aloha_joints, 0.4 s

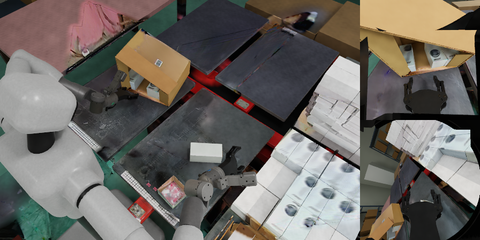R joints 39 95 -67 -123 141 -29 -16, 486 -395 207, 92 -7 -38, -34 -60 -73, 72. L joints -80 56 119 -114 -101 -17 60, 502 260 70, 83 14 -54, 16 -99 -1, 71. Camera -46 -560 1176, 43 38 -82, 67 -75 0
[-1.403, 0.985, 2.072, -1.982, -1.755, -0.304, 1.046, 0.99, 0.677, 1.655, -1.170, -2.147, 2.459, -0.505, -0.277, 0.99]

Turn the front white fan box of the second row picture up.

[-1.367, 0.925, 2.023, -2.004, -1.722, -0.241, 1.037, 1.00, 0.677, 1.655, -1.170, -2.147, 2.459, -0.505, -0.277, 1.00]
